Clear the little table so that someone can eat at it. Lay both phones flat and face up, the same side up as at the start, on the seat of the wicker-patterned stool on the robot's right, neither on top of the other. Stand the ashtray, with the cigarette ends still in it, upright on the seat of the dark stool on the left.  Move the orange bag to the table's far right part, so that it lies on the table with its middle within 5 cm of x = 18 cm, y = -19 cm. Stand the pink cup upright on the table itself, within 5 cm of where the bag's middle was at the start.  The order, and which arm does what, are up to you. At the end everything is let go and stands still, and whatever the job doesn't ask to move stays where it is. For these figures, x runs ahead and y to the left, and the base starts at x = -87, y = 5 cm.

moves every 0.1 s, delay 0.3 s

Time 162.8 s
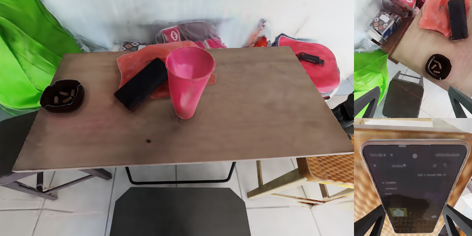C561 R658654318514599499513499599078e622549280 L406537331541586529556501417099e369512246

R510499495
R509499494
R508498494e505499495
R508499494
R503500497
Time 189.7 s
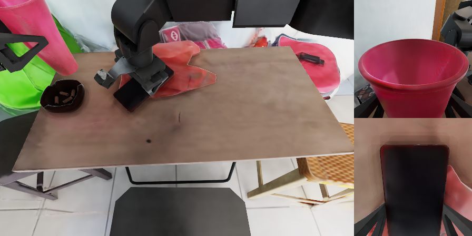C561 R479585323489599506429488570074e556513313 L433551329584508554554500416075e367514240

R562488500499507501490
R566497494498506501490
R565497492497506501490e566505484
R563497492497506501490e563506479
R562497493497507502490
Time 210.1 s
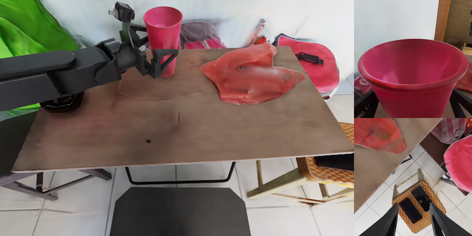C561 R625569327475594525569499572044e645510242 L496567344581507559559501419098e390540282

L465495470
L453492457
L451490447496507505500
L454491445493513510500
L452489456494514516500e472462446
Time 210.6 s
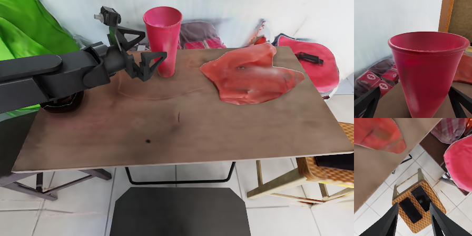C561 R625569327475594525569499572044e645510242 L485568341579508561561501421099e385537276

L452489464494514520500e480466452
L451489474496513520500
L444491482498511522500
L437496487500508524500
L438495486500508523500
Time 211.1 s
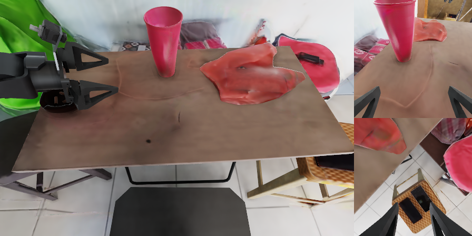C561 R625569327475594525569499572044e645510242 L462572317585539535537501407099e370523252

L444494485501508522500
L448494488503507520500
L462493490503504514500
L471493495503501510500
L485492497503501505500
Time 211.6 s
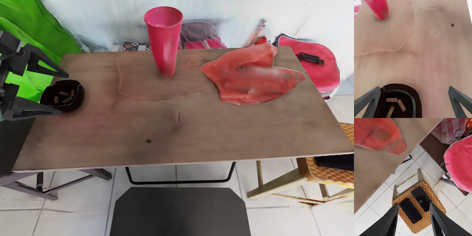C561 R625569327475594525569499572044e645510242 L436575305566574513511508401099e368514241

L492491502503499501500
L495491502503498500500
L495492502503498500500
L495492501
L495492501
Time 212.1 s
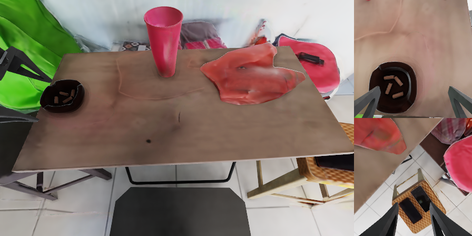C561 R625569327475594525569499572044e645510242 L427575302557582510504509401099e367513237

L497493501
L499496500
L500497500
L500498499
hold
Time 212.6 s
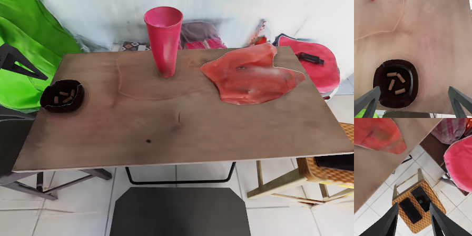C561 R625569327475594525569499572044e645510242 L426574303557581513506512401099e367512236

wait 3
L502508501500500500494
L503517502500500500494
L504522499498501500488
L505524497497502500488
L506525498497502499488
L508527497497502499488
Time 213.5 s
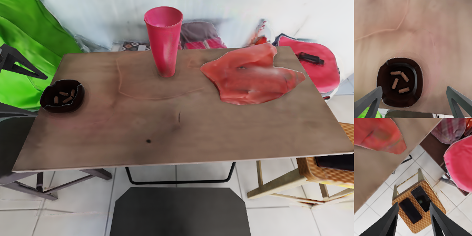C561 R625569327475594525569499572044e645510242 L425576305556581516507515401091e367513236

L506526497497501500488
L505524497496501500488
L505517497497502500488
L505512499497501500488
L503508500498500500488
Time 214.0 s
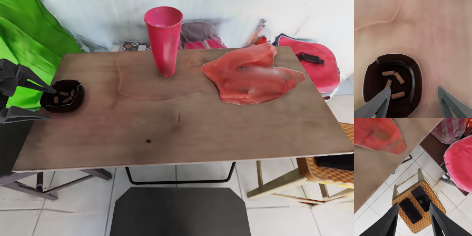C561 R625569327475594525569499572044e645510242 L425584305557581516507515401066e367514238

L503508499498501499488
L503508498497501499491
L502508499497501500500
L503505500
L501502500
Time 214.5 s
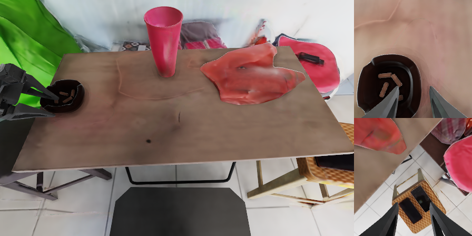C561 R625569327475594525569499572044e645510242 L426586304557581516507514401043e367515239

hold
hold
hold
hold
L501500500500500500460
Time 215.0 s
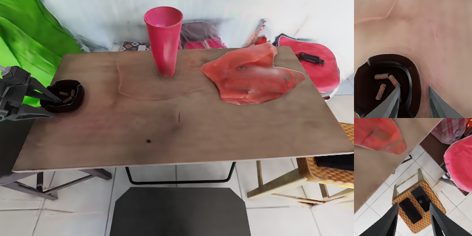C561 R625569327475594525569499572044e645510242 L426588305557581514506513401040e367515241

L501500500500500500460
L500499499500500500476
L500499499500500501487
L500499500500500501487
L500499499500500501487
